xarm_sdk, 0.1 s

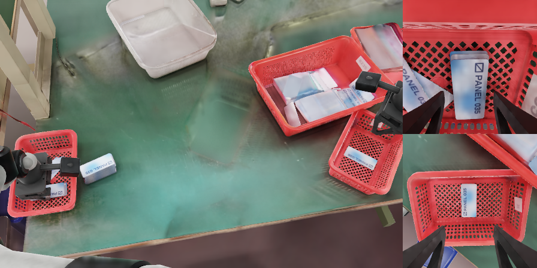R 397 -382 163, 11 10 -99, 73 -68 1, 51. L 432 437 28, 0 0 -100, -100 0 0, 51. Camera 24 112 850, 52 -9 -85, -17 -98 0
right.set_servo_cartesian([397.0, -381.7, 162.8, 179.6, -8.6, 46.8])
right.set_gripper_position(481)
left.set_servo_cartesian([431.9, 436.7, 28.3, -179.8, 0.2, -90.0])
left.set_gripper_position(477)

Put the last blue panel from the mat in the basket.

right.set_servo_cartesian([397.3, -381.7, 163.0, 179.5, -8.7, 46.9])
right.set_gripper_position(483)
left.set_gripper_position(483)
